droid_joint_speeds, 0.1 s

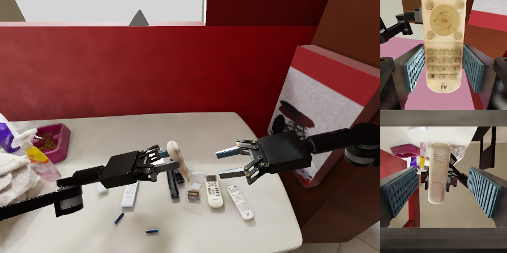R joints -14 16 -107 157 54 89, 425 -84 334, 0 95 -33, -100 0 0, 59. L joints 36 36 -90 -15 -63 128, 439 46 344, 2 -96 28, 99 -1 -11, 43. Torso joints 270. Base. Camera 108 1 730, 77 0 -64, 0 -100 0

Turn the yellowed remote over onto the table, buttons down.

[0.00, 0.00, 0.00, 0.00, 0.00, 0.00, 0.27, 0.24, 0.52, 0.32, -0.32, -0.39, 0.66, 1.00, 0.000, 0.000, 0.000, 0.00]
